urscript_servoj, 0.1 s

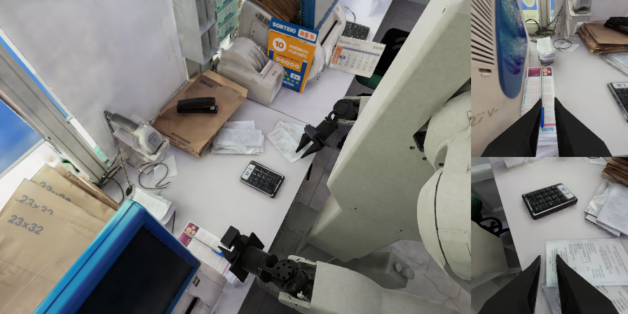R joints 44 -20 0 122 17 -12 52, 239 -139 32, 34 69 -64, 89 -45 -1, 26. L joints -51 1 15 -136 4 29 15, 296 303 140, 83 -4 -56, -6 -100 -1, 21. Camera 189 415 843, 27 -44 -86, -86 -51 -1
servoj([0.7669, -0.3541, 0.0005, 2.1286, 0.2913, -0.2137, 0.9037]) # right
rq_move(182) # right
servoj([-0.8829, 0.0232, 0.2657, -2.3694, 0.0611, 0.5074, 0.2666]) # left
rq_move(196) # left

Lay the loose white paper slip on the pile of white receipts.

servoj([0.7627, -0.3471, 0.0078, 2.1195, 0.2946, -0.2168, 0.8979]) # right
rq_move(180) # right
servoj([-0.9045, 0.0217, 0.2663, -2.3864, 0.0649, 0.4849, 0.2727]) # left
rq_move(191) # left
